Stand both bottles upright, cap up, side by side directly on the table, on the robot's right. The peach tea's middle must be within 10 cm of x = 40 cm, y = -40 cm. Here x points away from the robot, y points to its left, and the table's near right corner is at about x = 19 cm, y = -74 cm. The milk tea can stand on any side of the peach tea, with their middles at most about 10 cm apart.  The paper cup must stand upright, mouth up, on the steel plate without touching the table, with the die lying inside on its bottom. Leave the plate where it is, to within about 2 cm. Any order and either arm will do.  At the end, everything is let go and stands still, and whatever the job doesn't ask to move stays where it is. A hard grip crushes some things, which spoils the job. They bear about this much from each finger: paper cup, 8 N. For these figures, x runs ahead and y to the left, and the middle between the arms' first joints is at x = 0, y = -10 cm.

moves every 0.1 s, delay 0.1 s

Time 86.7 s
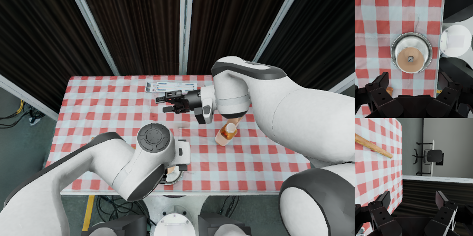C567 R484666335404527499473404500074e561567250 L489683283499600500501500400082e427557203

L493496490
L497508495
L498505495
L497501495
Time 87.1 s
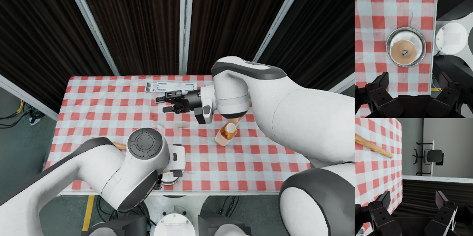C567 R484666335404527499473404500074e561567250 L485678278499600499501499400082e421558195

L498500496
L499500498
hold
hold
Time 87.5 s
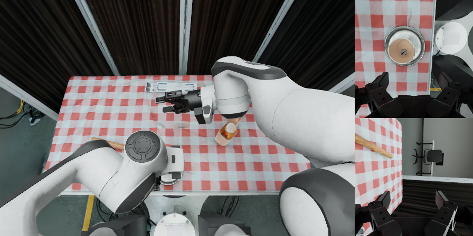C567 R484666335404527499473404500074e561567250 L484679277499600499501499400082e420558194

hold
hold
hold
hold
hold
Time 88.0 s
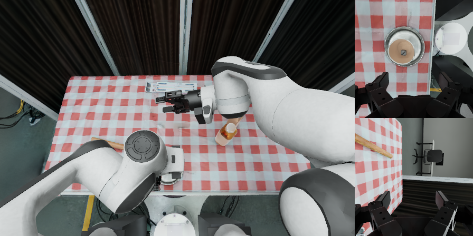C567 R484666335404527499473404500074e561567250 L484679277499600499501499400082e420558194

hold
hold
hold
hold
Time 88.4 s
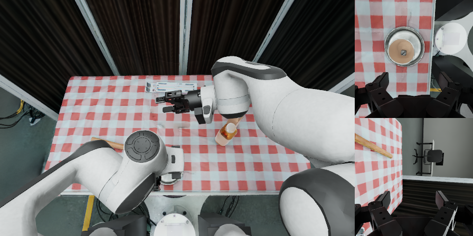C567 R484666335404527499473404500074e561567250 L484679277500600499501499400082e420558194

hold
hold
